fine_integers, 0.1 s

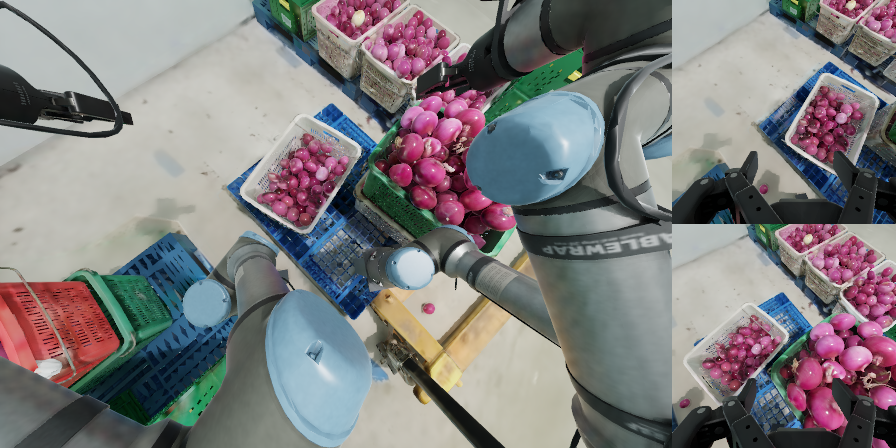R 371 -324 1056, 47 1 -88, 3 -100 0, 88. L 391 344 1035, 46 -9 -88, -15 -99 2, 88. Camera 56 -33 1381, 19 -9 -98, -15 -99 7
37064,-32368,105573,-30415,-481,-7570,8760,39054,34439,103503,29896,-2203,7435,8760

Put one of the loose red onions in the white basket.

37064,-32368,105573,-30415,-482,-7570,8760,40527,37386,97118,28871,-4841,6251,8760
